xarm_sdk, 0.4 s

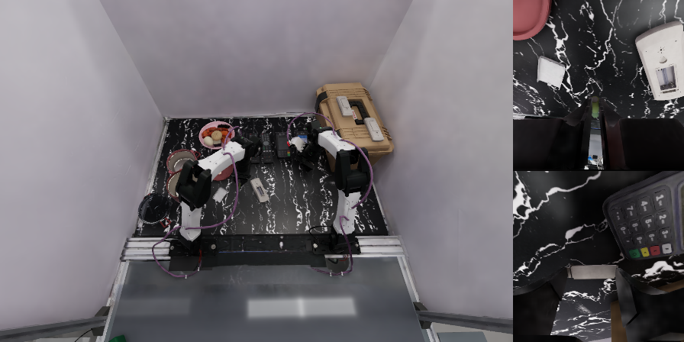R 395 -240 32, 10 17 -98, 88 -48 0, 61. L 268 108 81, 4 13 -99, -11 -99 -13, 9. Camera -179 32 952, 50 0 -86, -1 -100 0
right.set_servo_cartesian([394.9, -240.4, 31.7, 179.8, -11.6, 61.2])
right.set_gripper_position(565)
left.set_servo_cartesian([268.4, 108.4, 80.8, -172.4, -1.4, -6.3])
left.set_gripper_position(87)

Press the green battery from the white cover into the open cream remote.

right.set_servo_cartesian([395.0, -240.4, 31.7, 179.7, -11.6, 61.2])
right.set_gripper_position(514)
left.set_servo_cartesian([272.4, 53.3, 94.1, -165.8, -9.6, 13.8])
left.set_gripper_position(0)
